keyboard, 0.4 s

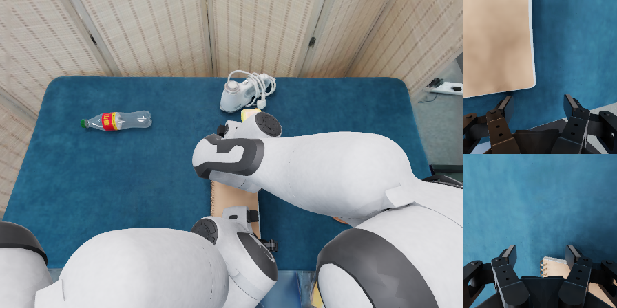R -56 812 294, -42 91 -1, 91 42 1, 62. L 82 813 55, 42 91 0, 91 -42 1, 62. Camera 850, 0 92 40, 100 0 0

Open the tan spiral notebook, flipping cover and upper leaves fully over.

R> d27 r26 s1 q1 j2 L> a30 r24 s1 q1 l2 x22
